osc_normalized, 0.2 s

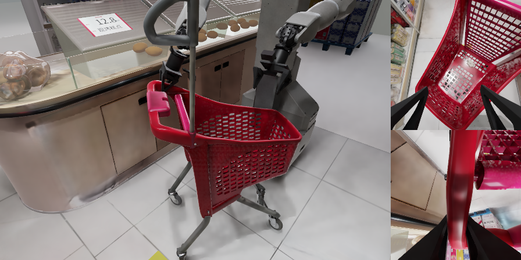R 701 -144 706, 36 -27 -89, 58 82 -1, 25. L 499 202 739, 64 5 -76, 0 -100 -6, 89. Base. Camera 1290 553 1116, -62 -55 -56, -66 75 0

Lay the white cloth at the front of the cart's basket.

[0.027, 0.132, 0.000, 0.004, 0.001, 0.182, 1.00, -0.090, -0.052, -0.106, -0.005, 0.052, -0.004, -0.98, 0.000, 0.000, 0.000]
